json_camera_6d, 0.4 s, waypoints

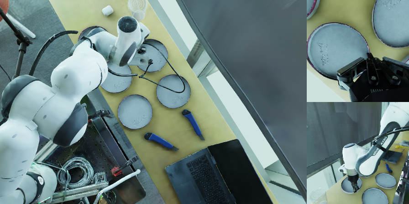R -97 -235 1189, -1 13 99, -100 0 -1, 3. Camera 1185, 0 -14 -99
{"arm": {"position": [-0.097, -0.235, 1.189], "rotation": [-0.003, 0.992, -0.127, -1.000, -0.004, -0.013], "gripper": 0.003}}

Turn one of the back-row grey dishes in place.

{"arm": {"position": [-0.093, -0.198, 1.181], "rotation": [0.374, 0.919, -0.127, -0.927, 0.370, -0.058], "gripper": 0.000}}
